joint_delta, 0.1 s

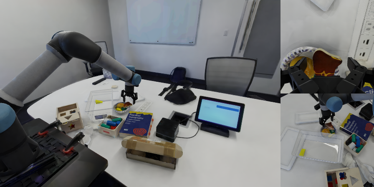R joints -192 -32 71 -119 -92 -16, 729 -30 61, -18 0 -98, 6 -100 -1, 85. Camera -59 -619 656, 76 46 -47, 50 -86 -3

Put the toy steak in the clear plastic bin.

R499503497504500499460
